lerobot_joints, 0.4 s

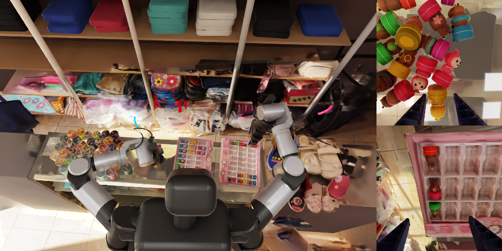R joints -83 -68 56 -59 -95 93 21, 480 -343 121, 7 7 -100, -99 15 -6, 69. L joints -75 70 -68 -120 74 75 17, 377 173 23, 26 -6 -96, 2 -100 7, 33. Camera -134 -30 1221, 54 2 -84, 1 -100 -1
{"right_j1.pos": -83.4, "right_j2.pos": -68.3, "right_j3.pos": 55.5, "right_j4.pos": -59.1, "right_j5.pos": -95.4, "right_j6.pos": 92.8, "right_j7.pos": 21.0, "right_grip.pos": 67, "left_j1.pos": -75.4, "left_j2.pos": 70.5, "left_j3.pos": -67.6, "left_j4.pos": -119.9, "left_j5.pos": 74.2, "left_j6.pos": 74.7, "left_j7.pos": 16.6, "left_grip.pos": 32}

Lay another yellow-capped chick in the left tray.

{"right_j1.pos": -83.4, "right_j2.pos": -68.3, "right_j3.pos": 55.5, "right_j4.pos": -59.1, "right_j5.pos": -95.4, "right_j6.pos": 92.8, "right_j7.pos": 21.0, "right_grip.pos": 67, "left_j1.pos": -75.0, "left_j2.pos": 70.3, "left_j3.pos": -67.9, "left_j4.pos": -119.7, "left_j5.pos": 73.7, "left_j6.pos": 74.2, "left_j7.pos": 17.1, "left_grip.pos": 12}
